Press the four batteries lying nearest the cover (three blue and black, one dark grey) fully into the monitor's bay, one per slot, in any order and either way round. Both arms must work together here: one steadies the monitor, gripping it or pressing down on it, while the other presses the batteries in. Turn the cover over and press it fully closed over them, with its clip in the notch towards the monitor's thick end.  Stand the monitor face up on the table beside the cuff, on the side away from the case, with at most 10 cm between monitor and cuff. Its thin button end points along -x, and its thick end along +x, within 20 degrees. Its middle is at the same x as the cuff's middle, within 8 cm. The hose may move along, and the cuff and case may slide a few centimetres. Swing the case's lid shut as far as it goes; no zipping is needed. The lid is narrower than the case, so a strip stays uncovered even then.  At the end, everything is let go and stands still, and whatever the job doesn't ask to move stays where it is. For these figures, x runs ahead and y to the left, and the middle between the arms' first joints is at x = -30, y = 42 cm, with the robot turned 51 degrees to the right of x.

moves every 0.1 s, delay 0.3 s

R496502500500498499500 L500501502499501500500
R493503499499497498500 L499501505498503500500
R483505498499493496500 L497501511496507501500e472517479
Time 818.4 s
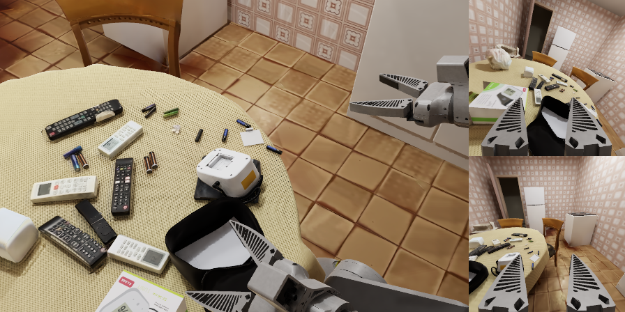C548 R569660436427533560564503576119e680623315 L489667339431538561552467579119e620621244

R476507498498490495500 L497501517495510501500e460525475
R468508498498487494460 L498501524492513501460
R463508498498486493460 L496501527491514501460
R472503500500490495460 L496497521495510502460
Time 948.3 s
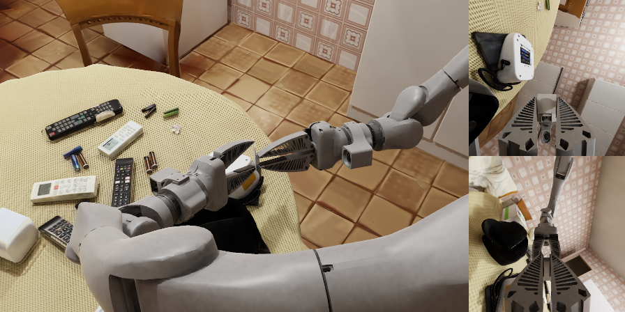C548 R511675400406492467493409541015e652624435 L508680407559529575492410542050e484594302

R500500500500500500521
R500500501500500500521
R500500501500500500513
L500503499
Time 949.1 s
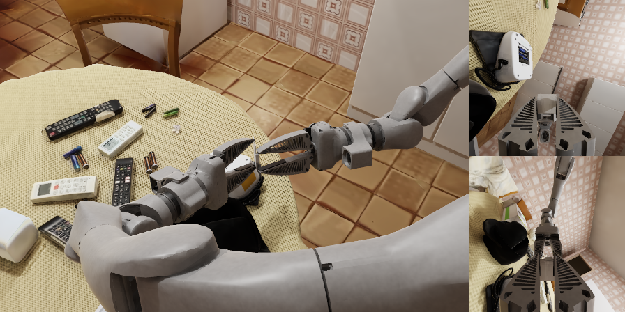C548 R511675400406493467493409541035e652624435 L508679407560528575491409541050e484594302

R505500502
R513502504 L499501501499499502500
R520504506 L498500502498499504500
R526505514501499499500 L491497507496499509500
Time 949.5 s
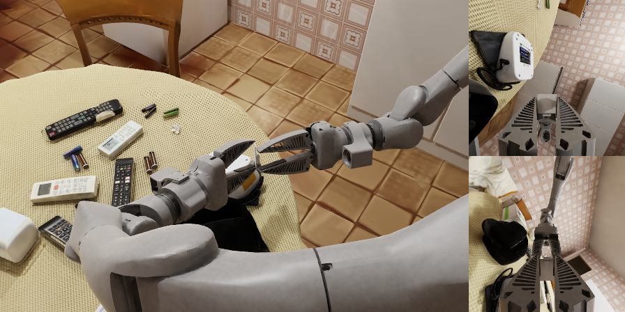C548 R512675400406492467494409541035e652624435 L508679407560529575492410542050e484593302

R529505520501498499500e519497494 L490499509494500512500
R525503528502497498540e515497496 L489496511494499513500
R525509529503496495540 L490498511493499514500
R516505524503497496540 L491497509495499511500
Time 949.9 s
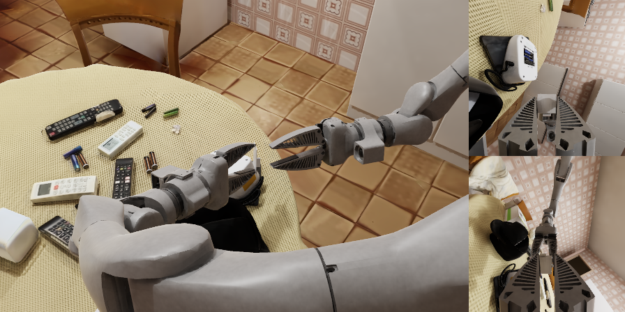C548 R519674404406491466494409540035e656622435 L508682407557539572499412547050e483589300

R509499528504497498540 L490497510494499512500
R509498532504495497537 L489502510491499515500e500482492
R503497523503497498520 L493496509496499510500e500491492
R500497513502499500507e498505499 L494501506495499509500
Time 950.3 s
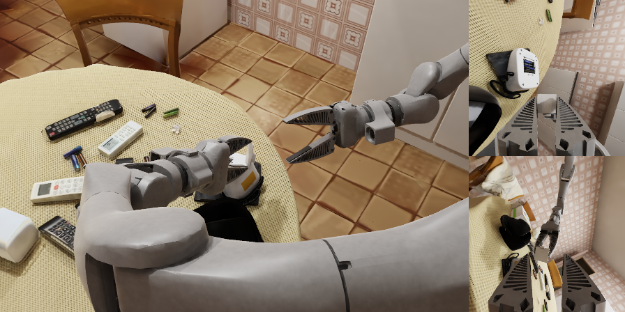C548 R527676415408496461488408537092e659620434 L505683410549555568514418556050e482580298

R502499509502498499500e498507498 L490507506491499514500
R507508502500498497500 L491502513491500517500
R505507499 L492503512491500517500e502491509
R502504498 L492504511491500516500e502497511
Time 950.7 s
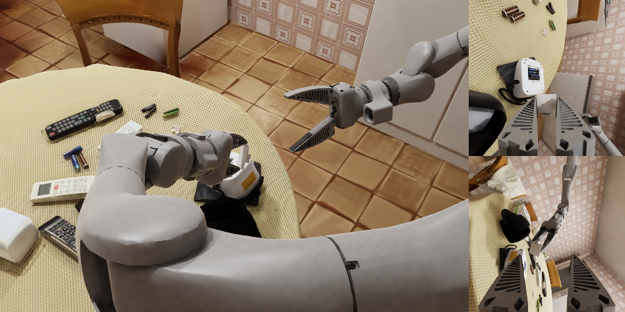C548 R528673424409499458486406532119e656620436 L501685412538570561528428564050e483575297

R501502498 L493513506490499516500
R501501498 L494513507490500516500
R501501498 L494509510490500517500
R500501498 L492510510490500517500e508504531
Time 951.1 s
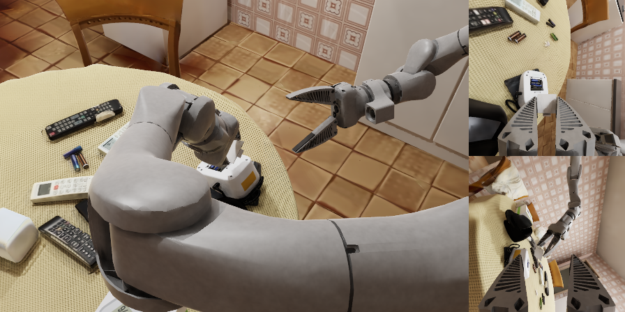C548 R529675425410500457484407532119e656621435 L496688417519584551543446573050e484570302

R500501498 L493510510490500517500e510508533
Re503506496 L496517505490500515500
Re503506496 L498513506492500513500
R505508497 L497510505494500510500
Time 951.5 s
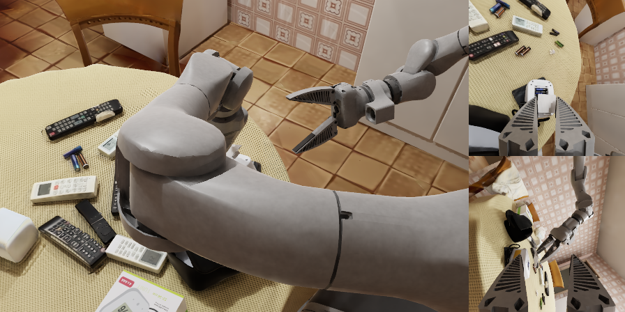C548 R529675425410501457484407532119e656621435 L492692421497592538553469579046e487569315

R500500500 L500500500500500500500
R500500500500500500500 L500500500500500500500
L497500499
hold
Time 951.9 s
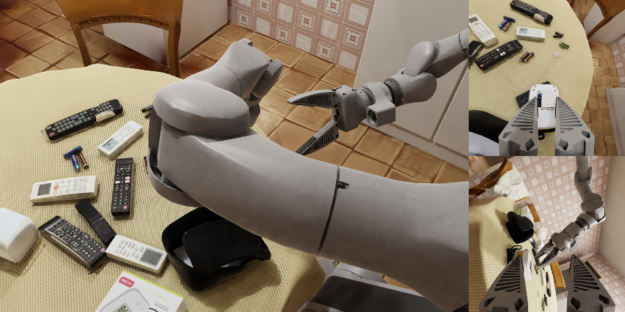C548 R530676423410501457483407533119e657622434 L491696423483594530557485581046e492571326

L499500498
L498500497
L498500497
L499500498
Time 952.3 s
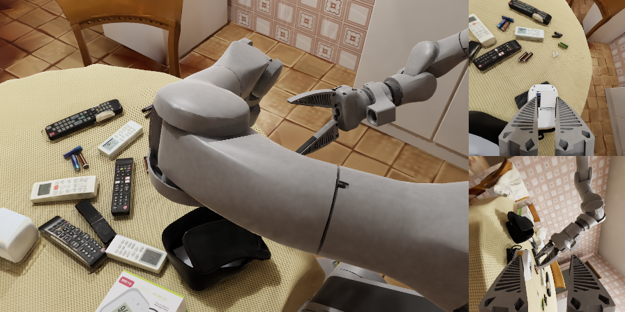C548 R530676423410501457483407533119e657622434 L491696424483594530557485580046e492571326

hold
hold
hold
L501501501499501502500
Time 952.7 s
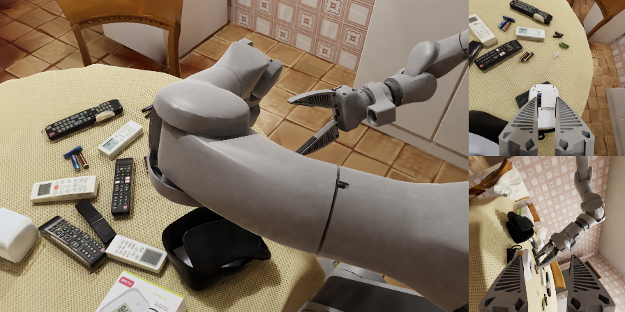C548 R530676423410501457483407533119e657622434 L490697423482594530557485581046e492571326

L502503503497501503500
L502503506497502504521
L504504505497502504521
L505506504496502504511e514496518
L504505504497502504500e515495519
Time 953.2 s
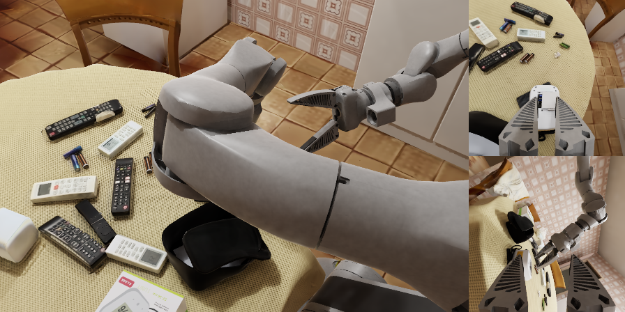C548 R530676423410501457483407533119e657622434 L490697424479594527558489581051e494571329

L504499507499502502500
L503500506498502502500
L503503505497502503500
L505503502
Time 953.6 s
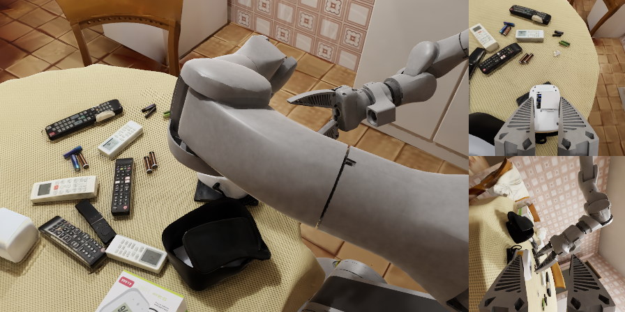C548 R530676423410501457483407533119e657622434 L491699425475594524560496580066e498570335

L505503500
L503503499
L502503499
L502502499
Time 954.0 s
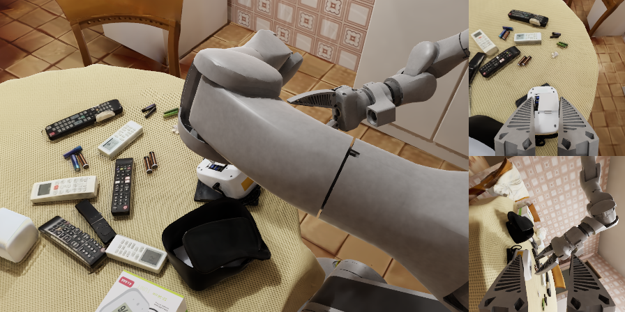C548 R530676423410501457483407533119e657622434 L491699426472593522562500579066e501570338

L502502499
L502502499
L502501500
hold
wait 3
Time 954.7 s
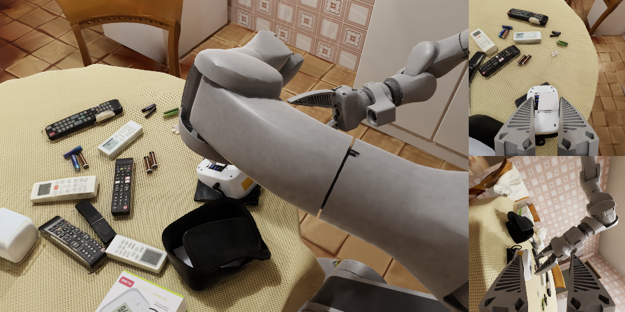C548 R530676423410501457483407533119e657622434 L491699426472594522562500579066e501570339

L501502500
L502504500
L501503500
L500503501
L501504501
L501504501e505497505
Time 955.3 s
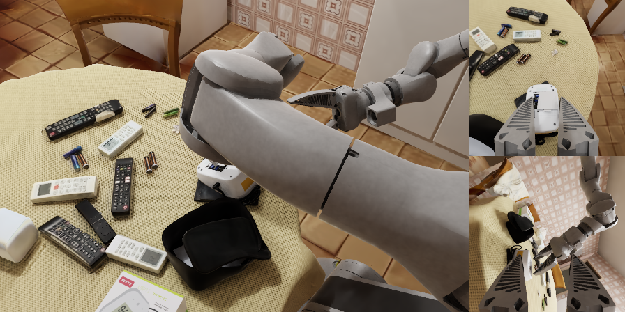C548 R530676423410501457483407533119e657622434 L492700426473594521562500579066e501571339

L500503501e505496505
L500498504
L499499502
L499500501
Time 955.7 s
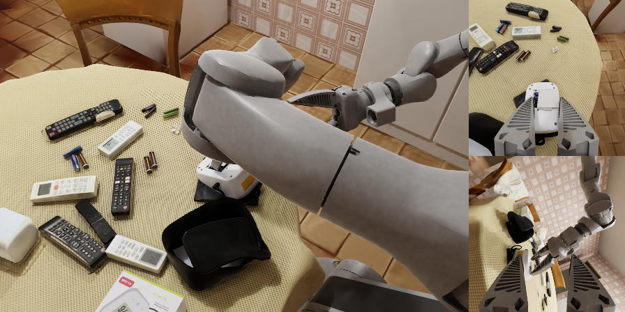C548 R530676423410501457483407533119e657622434 L493703425473594521562500579066e502571340

hold
hold
hold
hold
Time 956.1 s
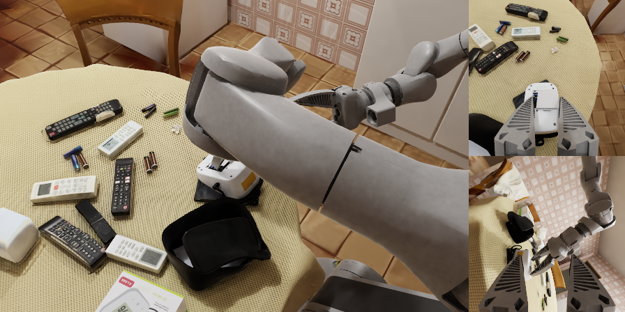C548 R530676423410501457483407533119e657622434 L493703426473594521562500579066e503571340

hold
hold
L499499501500500501480
L499499501500500501480
L499499501500500500492
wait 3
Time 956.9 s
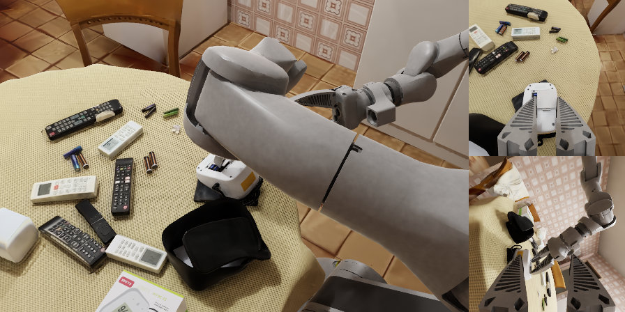C548 R530676423410501457483407533119e657622434 L493703426472594521562500579051e503571341

L499500500500499500506
hold
hold
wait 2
L500499499
